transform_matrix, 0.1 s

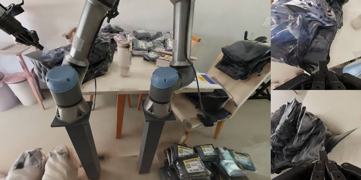R 594 57 352, 3 34 -94, 50 -82 -28, 0. L 231 390 265, 39 -43 -82, -28 -90 34, 0. Camera -474 -13 497, 80 -13 -59, -12 -99 6
right matrix: 0.866 0.499 0.032 0.594 0.460 -0.820 0.342 0.057 0.197 -0.281 -0.939 0.352; gripper: 0.000
left matrix: 0.879 -0.283 0.385 0.231 -0.102 -0.898 -0.427 0.390 0.467 0.336 -0.818 0.265; gripper: 0.000

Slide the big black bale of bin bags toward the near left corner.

right matrix: 0.858 0.513 0.026 0.599 0.475 -0.811 0.342 0.074 0.196 -0.281 -0.939 0.348
left matrix: 0.875 -0.294 0.384 0.226 -0.106 -0.892 -0.440 0.393 0.472 0.344 -0.811 0.259
